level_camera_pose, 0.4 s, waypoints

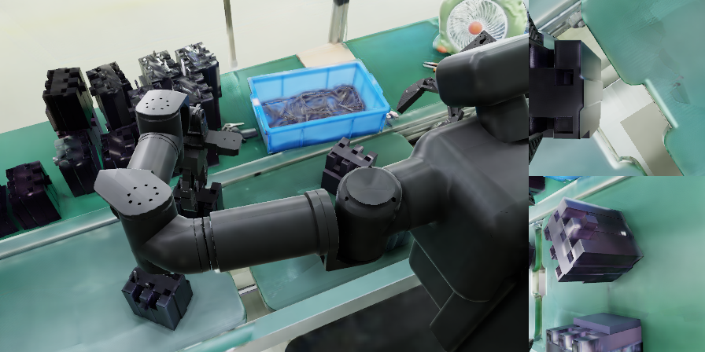R 341 820 801, -65 72 -24, 35 0 -94, 108. L -165 904 668, -2 100 -3, -18 -3 -98, 77. Camera 1031, 0 78 63, 100 0 0
R585705450435572476535500406108 L459726417498600497482497402077

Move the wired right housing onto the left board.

L437726401500600500513500401036
